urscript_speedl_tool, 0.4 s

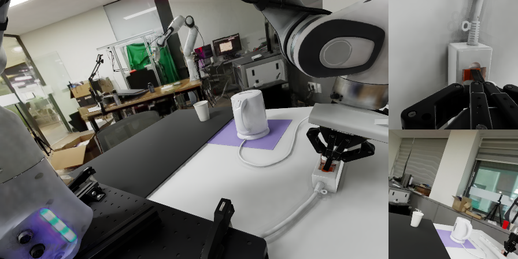R 244 330 398, -22 96 19, -71 -29 64, 0. Camera 381, -10 35 93, 96 28 0

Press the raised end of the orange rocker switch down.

speedl(in_tool([0.001, 0.014, -0.048, 0.00, 0.00, 0.00]), a=5)
rq_move(254)
